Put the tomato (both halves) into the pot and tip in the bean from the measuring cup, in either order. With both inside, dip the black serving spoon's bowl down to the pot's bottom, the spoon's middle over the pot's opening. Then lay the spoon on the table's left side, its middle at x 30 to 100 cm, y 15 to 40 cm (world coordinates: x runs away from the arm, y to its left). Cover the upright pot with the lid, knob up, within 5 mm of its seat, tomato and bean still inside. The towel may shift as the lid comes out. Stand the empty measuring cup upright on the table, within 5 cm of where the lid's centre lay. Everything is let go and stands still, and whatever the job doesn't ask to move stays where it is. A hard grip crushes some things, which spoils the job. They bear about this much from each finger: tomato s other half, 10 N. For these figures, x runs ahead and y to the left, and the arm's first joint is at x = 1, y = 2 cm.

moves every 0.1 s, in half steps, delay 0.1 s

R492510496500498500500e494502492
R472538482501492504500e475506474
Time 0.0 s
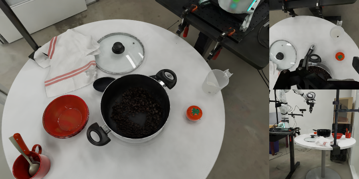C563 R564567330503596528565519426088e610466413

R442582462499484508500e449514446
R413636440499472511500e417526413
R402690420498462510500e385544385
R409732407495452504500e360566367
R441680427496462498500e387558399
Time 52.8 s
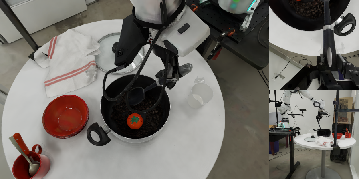C563 R530604313534594497514498599029e569484400

R479504500493502495490
R480502501495502497490
R483500501
R483498501
R484498500
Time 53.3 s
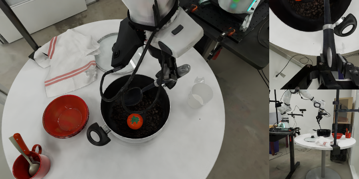C563 R528605313535594496515499599029e567485400

R489498499
R495498497
hold
R503498497
R504498499
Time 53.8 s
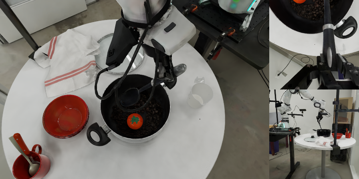C563 R526605313536593494515500599029e566486401

hold
hold
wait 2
R501450502
R501402502
R502362496502494509490
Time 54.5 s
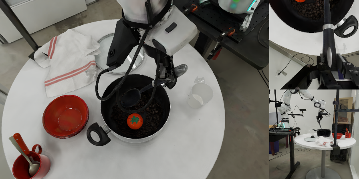C563 R527602311537593494515501599029e568484401

R502338493504490517490
R507372481506484532490
R511416473506478542490
R513470468508476550490
R510506463507474555490
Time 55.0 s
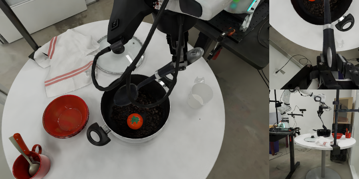C563 R528580305523597497503502600029e576479401

R508532460504476557490
R508540462501476557490
R507550465499476555490
R505558465497474555490
R503568466494476552490
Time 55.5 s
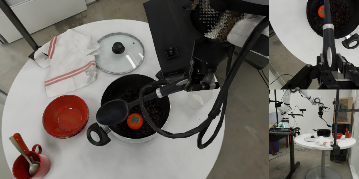C563 R530588294492600498484501599029e580479397

R503576463491476549490
R505584462489478543490
R505590459488480539490
R506592461488480536490
R506592461489480533490
